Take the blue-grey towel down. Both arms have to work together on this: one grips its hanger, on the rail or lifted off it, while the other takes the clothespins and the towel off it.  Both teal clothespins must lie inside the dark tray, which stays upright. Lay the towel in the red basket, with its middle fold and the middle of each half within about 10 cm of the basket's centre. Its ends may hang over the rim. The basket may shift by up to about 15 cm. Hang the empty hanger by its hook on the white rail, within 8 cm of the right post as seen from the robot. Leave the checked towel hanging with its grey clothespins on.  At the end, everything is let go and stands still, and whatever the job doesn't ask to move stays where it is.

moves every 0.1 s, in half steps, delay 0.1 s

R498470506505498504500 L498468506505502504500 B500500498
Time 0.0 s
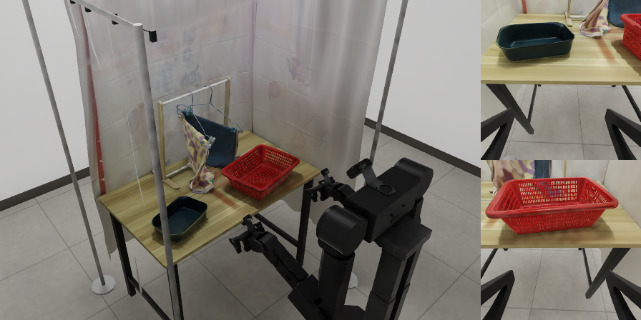C535 R584806639438537570575500566099e668817558 L498809565441540570575497566099e567817470

R494438513508496509500 L497442513509506508500
R492396525514492515500 L493400523515508513500
R495366536521494518500 L485374527520510517500
R500358540524496518500 L486362528523510520500
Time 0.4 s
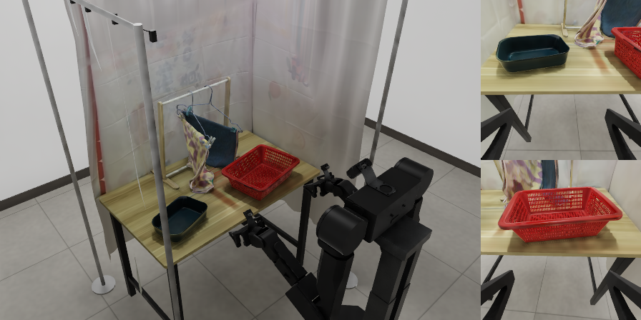C535 R582796640433532567572503570100e667816563 L498798567442533575578495562099e564817472

R496366531520494517500 L484370521518508519500
R496366531520492517500 L486372522520508517500
R500364534520494520500 L484370521520508520500
R502366534521496518500 L487372521518508519500
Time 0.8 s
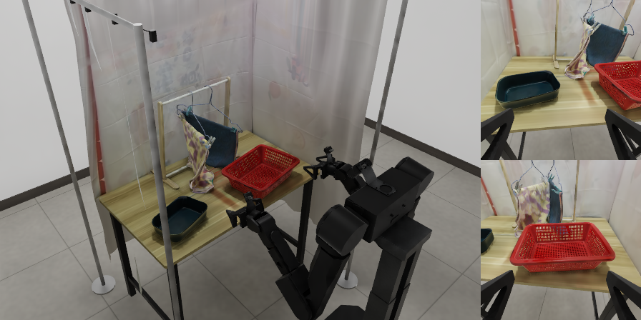C535 R579773646426517565567502574100e663814576 L496774573445517582582496557099e553815480

R499368531520494517500 L486374519518508519500
R499370528518494519500 L487372521520508517500
R501370530518494519500 L486378519517508517500
R502394525515494516500 L490394515515506516500
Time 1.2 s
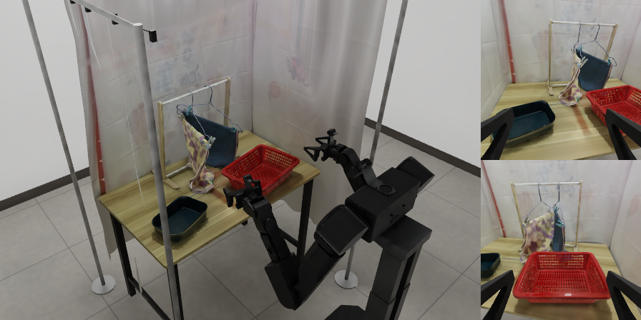C535 R578750650421501562562501579100e658808590 L494751578449500586586497551099e542811490

R503414527512498511500 L488416511512504513500
R503460524505502504500 L493458508506502505500
R502482515 L492486503
R504500511 L494502500
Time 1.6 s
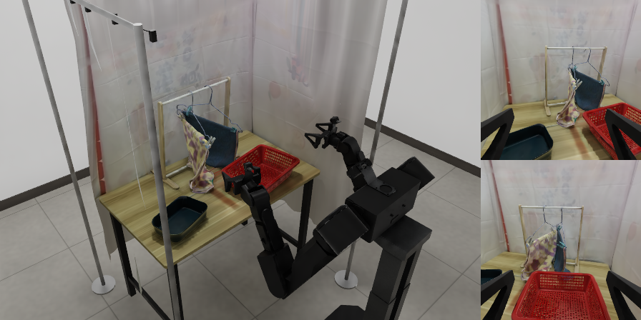C535 R577736652420492559560499580100e654804599 L494737580452490587588499548099e534807496

R504502511 L494502500
R504502511 L494502500
R504502511 L494502500
R503500508 L496500499
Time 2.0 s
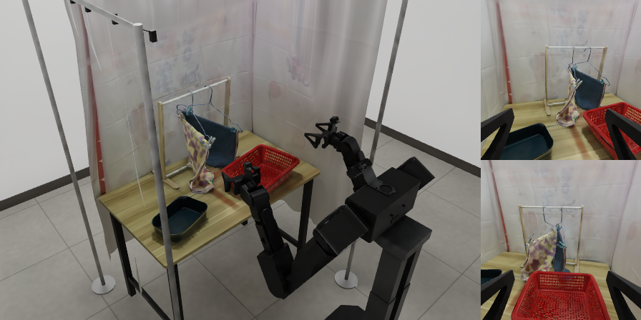C535 R577736653420492559560499580100e654804599 L494738580452490587588499548099e534807496

R503500505 L497498497
hold
hold
hold
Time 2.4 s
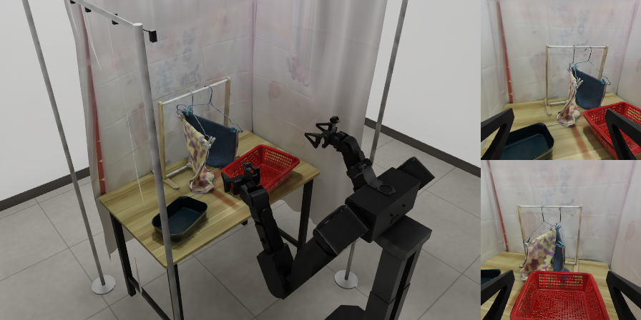C535 R578736654420492560560500580100e654804599 L493738580452491587588499548099e534807496

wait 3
B505500500
B510500501
B515499500
B518499500
B520499500
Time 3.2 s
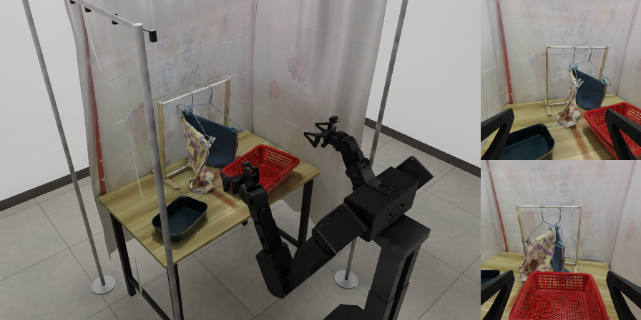C535 R577737655420492560560500580100e653804600 L492738581452491587588499548099e533806498

B520499500
B521499500
B521498500
B521498500
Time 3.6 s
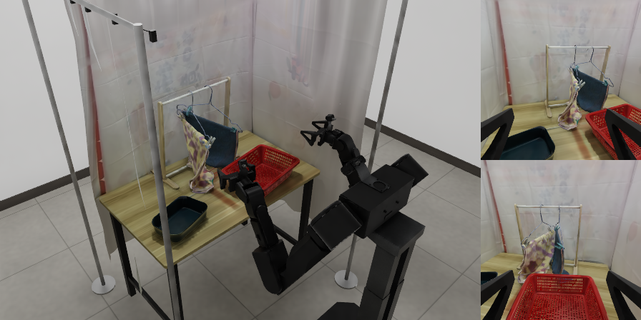C535 R573737659420492560560500580100e650804604 L489738585452491587588499548099e530806501

B521498500
B520498500
B520498500
B520498500
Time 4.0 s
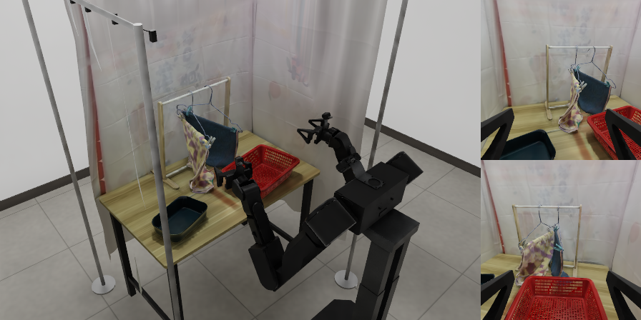C535 R570737663420492560560500580100e647804608 L486738589452491587588499548099e526806505

B520498500
B521498500
B521498500
B521498500
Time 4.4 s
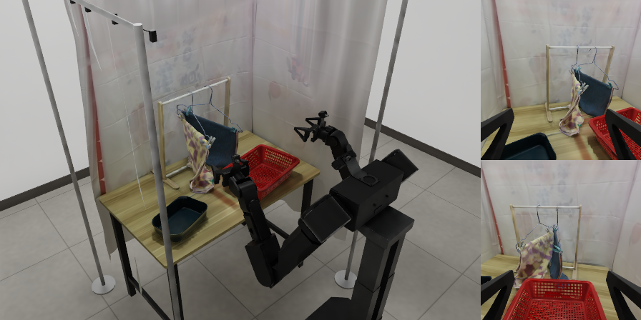C535 R567737667420492560560500580100e644804612 L483738592452491587588499548099e523806509

B521498500
B521498500
B520498500
B520498500
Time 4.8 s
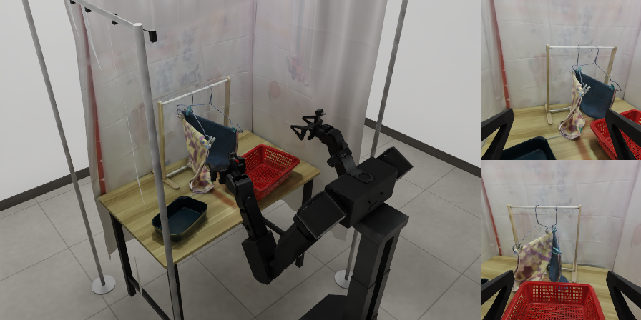C535 R564737671420492560560500580100e641804616 L479738596452491587588499548099e520806513

B520498500
B520498500
B521498500
B521498500
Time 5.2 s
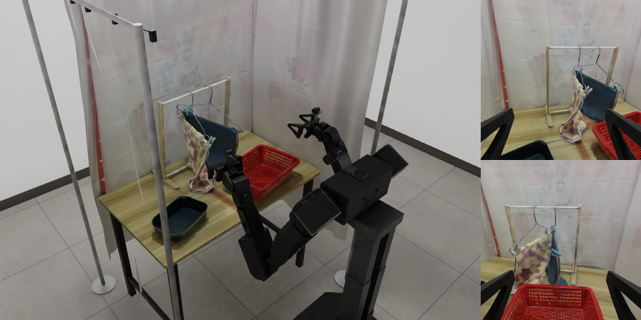C535 R561737675420492560560500580100e638804620 L476738600452491587588499548099e517806517

B521498500
B521498500
B521498500
B520498500
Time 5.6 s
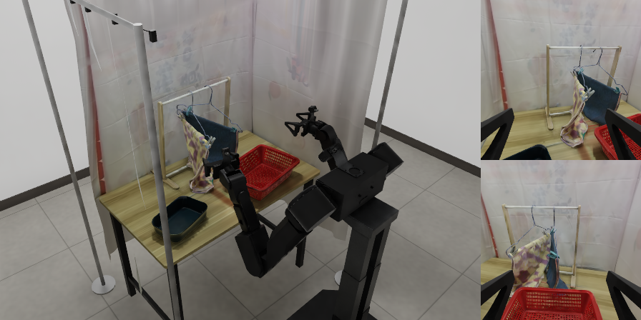C535 R558737679420492560560500580100e634804624 L473738604452491587588499548099e514806521

B520498500
B520498500
B520498500
B521498500
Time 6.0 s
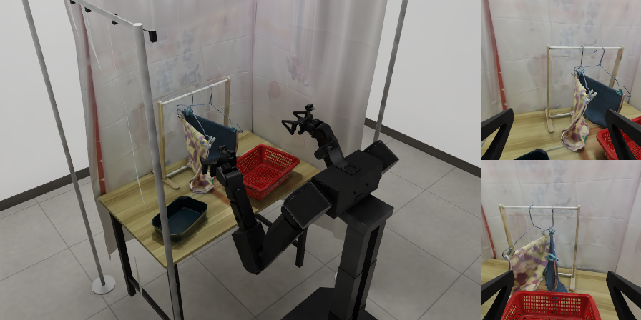C535 R555737682420492560560500580100e631804628 L470738608452491587588499548099e511806525

B521498500
B521498500
B521498500
B521498500
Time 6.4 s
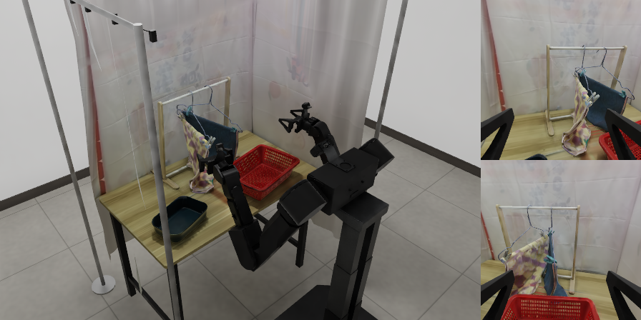C535 R552737686420492560560500580100e628804632 L467738612452491587588499548099e508806529

B520498500
B520498500
B520498500
B520498500
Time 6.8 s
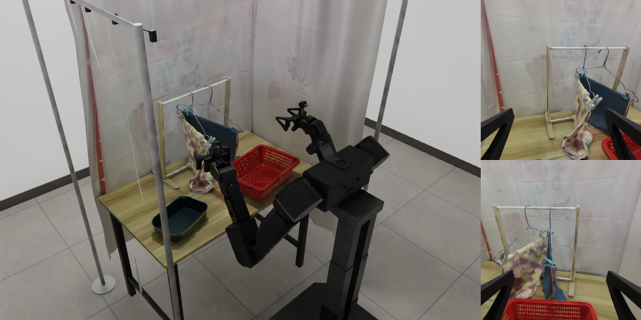C535 R549737690420492560560500580100e625804636 L464738616452491587588499548099e505806533

B521498500
B521498500
B521499500
B521499500
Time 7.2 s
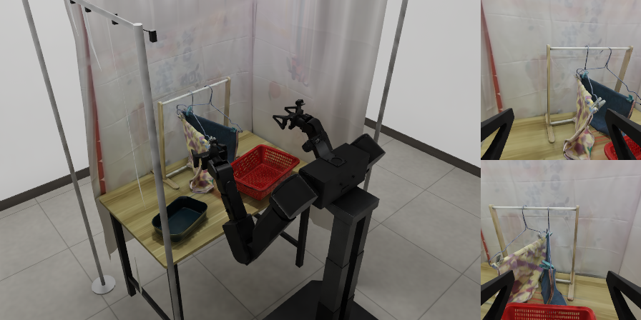C535 R546737694420492560560500580100e622804639 L461738620452491587588499548099e502806537

B521498500
B520498500
B520498500
B520498500
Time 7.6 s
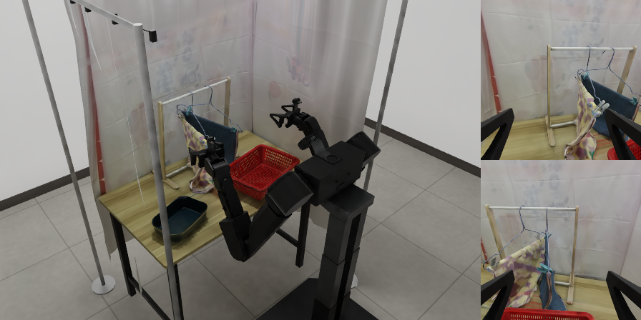C535 R542737698420492560560500580100e619804643 L458738624452491587588499548099e498806541

B520498500
B521498500
B521498500
B521498500
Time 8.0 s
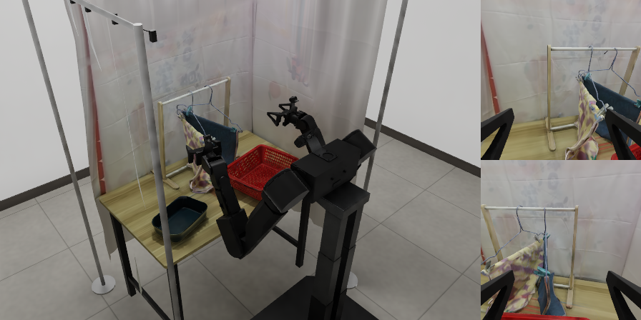C535 R539737702420492560560500580100e616804647 L455738628452491587588499548099e495806544

B521498500
B521498500
B521498500
B515499500
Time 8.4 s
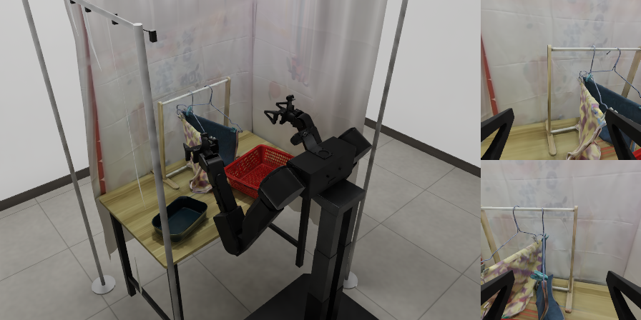C535 R536737706420492560560500580100e613804651 L451738632452491587588499548099e492806548

B510499500
B506499500
hold
hold
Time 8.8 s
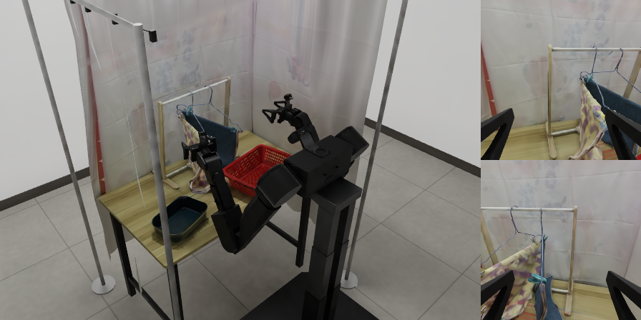C535 R534737708420492560560500580100e611804654 L449738634452491587588499548099e490806551

hold
hold
R474504509498496499460 L500500500500500500460
R449508519497494497460 L500500500500500500460
R427514526494492495460 L500500500500500500460
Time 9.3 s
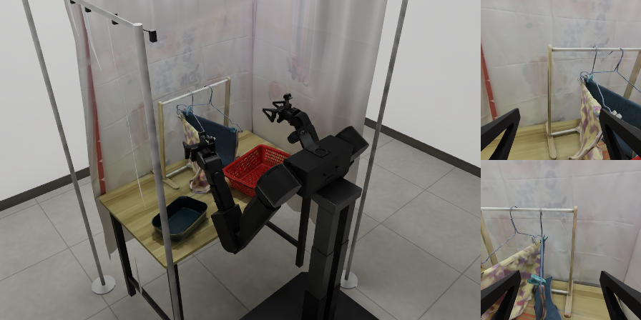C535 R533736710420492560560499580075e609803655 L449738634452491587588499548075e490806551

R419518523494492495468 L500500500500500500479
R420520518494492495484 L500500500500500500495
R417520516494490495495
R418518518494490495500
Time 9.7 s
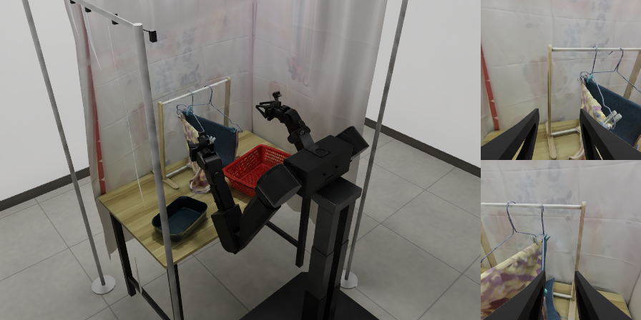C535 R520738716418496557557499582031e602799660 L449738634452491587588499548044e490806551

R420518518492492493500
R419520517492492493500
R417520516494490495500
R419520517494490495500
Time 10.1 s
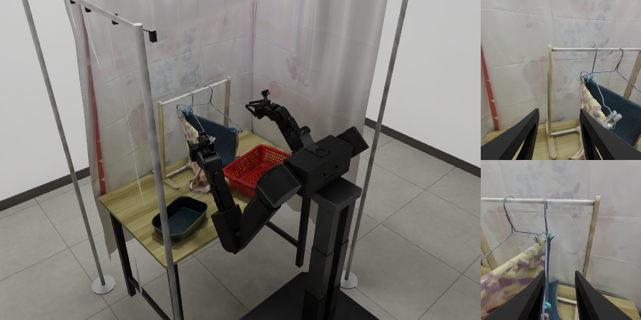C535 R508740721416500554554500584031e595794664 L449738634452491587588499548044e490806551

R420522518494492495500
R418522518494492492500
R417522513494492492500
R423518512494492495500
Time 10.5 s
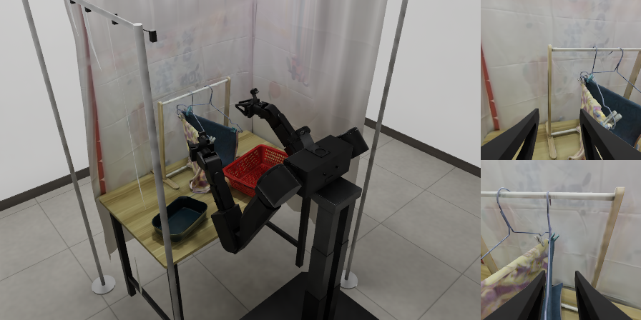C535 R495742726414504551551500586031e588789668 L449738634452491587588499548044e490806551

R428520509494492495500
R437520509494492495500
R446516504497494495500
R460512497497494497500
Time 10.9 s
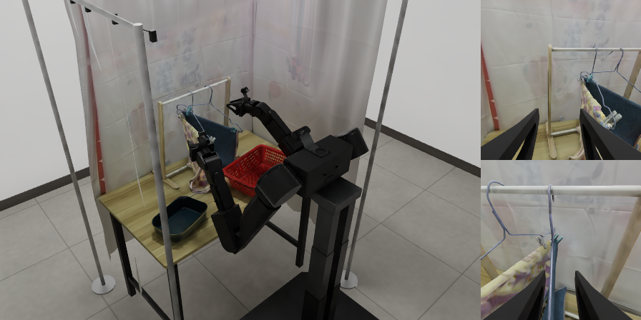C535 R484744731413507548548501587031e582783671 L449738634452491587588499548044e490806551

R466512494497494497500
R467510492497496497500
R467506492
R465504488498494499500
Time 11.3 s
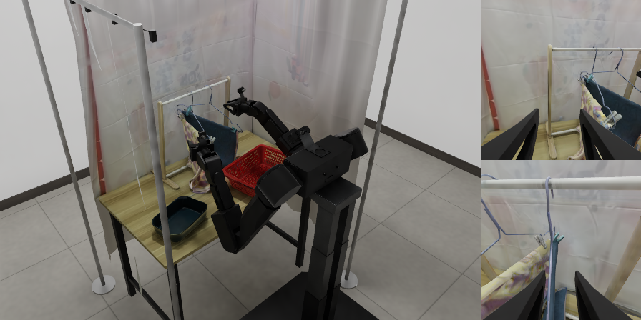C535 R481746733412509547548501588031e579780672 L449738634452491587588499548044e490806551

R468506491500494497500
R473506492
R471506491
R475506489
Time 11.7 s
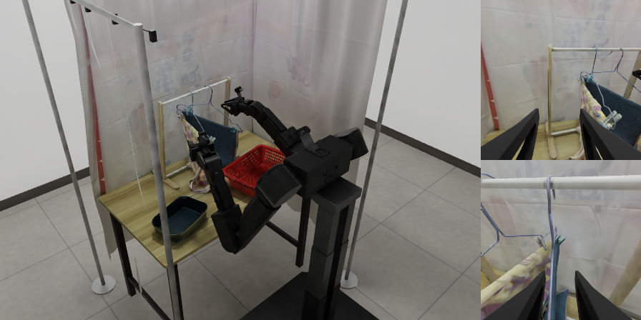C535 R478746734412510546547501588031e578778673 L449738634452491587588499548044e490806551

R479506484
R483502486
R485502484
R485502484
R485500484
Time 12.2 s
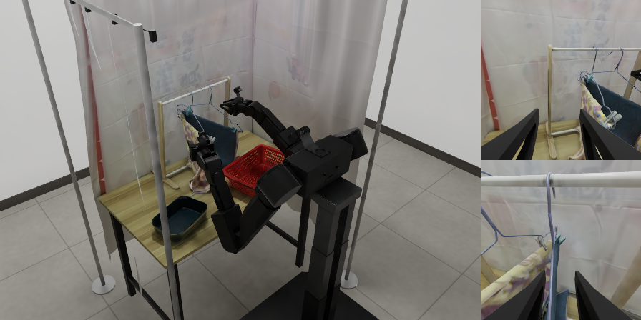C535 R477747734412510546547501589031e577777673 L449738634452491587588499548044e490806551

R488500487
R494500495
hold
hold
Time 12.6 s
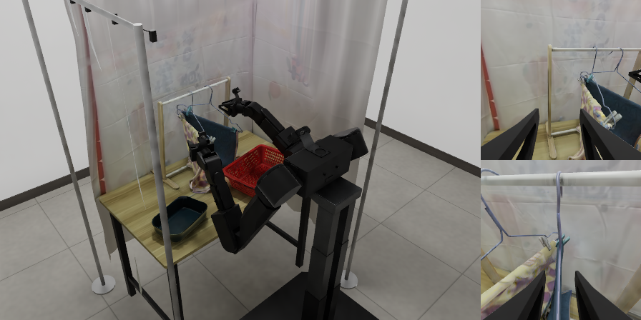C535 R475747732411510545545501589031e576776673 L449738634452491587588499548044e490806551

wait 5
R483500507
R466500515
R453502517
R451508516
R472514510
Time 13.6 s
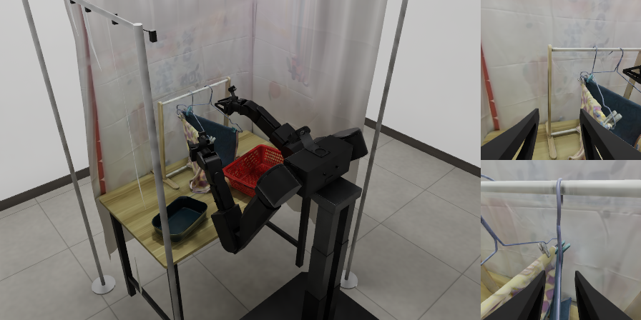C535 R469745735411509545545500589031e572772674 L449738634452491587588499548044e490806551

R477516512495500496500
R477510512
R472506510
R480502504
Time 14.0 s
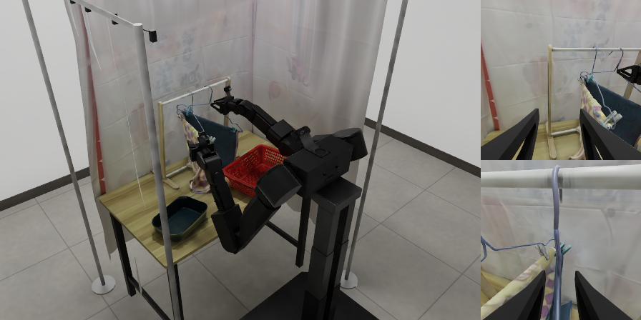C535 R464746738411510545546501589031e568767676 L449738634452491587588499548044e490806551

R485508505
R486510507
R485506505
R483504504
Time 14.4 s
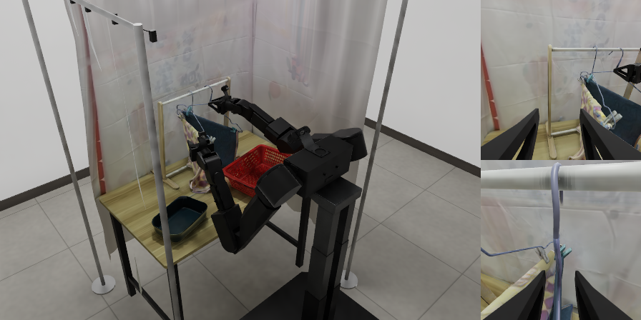C535 R461747739411510545546501589031e566763676 L449738634452491587588499548044e490806551

R485504505
R486506504
R492506501500500497469
R496506499500500497469
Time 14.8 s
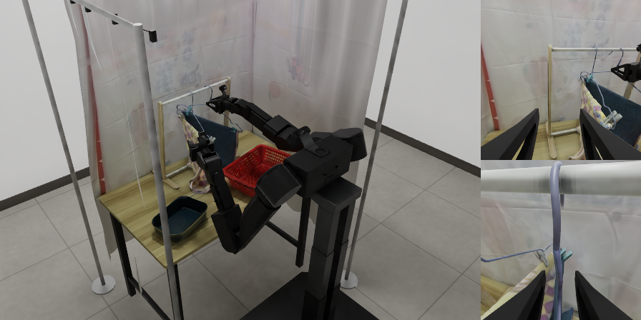C535 R459747740411511545546501589025e564759677 L449738634452491587588499548044e490806551

R498502499500500500483
hold
hold
hold
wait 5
